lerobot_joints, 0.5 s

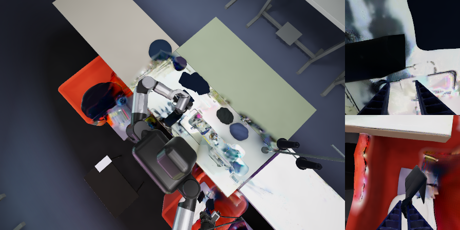R joints 93 -51 -35 -106 38 -41 -5, -42 -521 121, 46 9 -88, 13 -99 -3, 9. L joints -75 64 -79 -112 80 70 -60, 327 167 85, 1 0 -100, 99 -14 1, 40. Camera 116 51 1334, 10 11 -99, 74 -67 0
{"right_j1.pos": 92.6, "right_j2.pos": -50.6, "right_j3.pos": -34.8, "right_j4.pos": -106.4, "right_j5.pos": 38.4, "right_j6.pos": -40.8, "right_j7.pos": -4.8, "right_grip.pos": 9, "left_j1.pos": -75.3, "left_j2.pos": 64.3, "left_j3.pos": -79.1, "left_j4.pos": -112.5, "left_j5.pos": 80.3, "left_j6.pos": 70.2, "left_j7.pos": -60.4, "left_grip.pos": 38}

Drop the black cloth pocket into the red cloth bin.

{"right_j1.pos": 91.9, "right_j2.pos": -52.4, "right_j3.pos": -32.2, "right_j4.pos": -103.8, "right_j5.pos": 39.3, "right_j6.pos": -37.4, "right_j7.pos": -2.6, "right_grip.pos": 0, "left_j1.pos": -75.3, "left_j2.pos": 64.3, "left_j3.pos": -79.1, "left_j4.pos": -112.5, "left_j5.pos": 80.3, "left_j6.pos": 70.2, "left_j7.pos": -60.4, "left_grip.pos": 38}
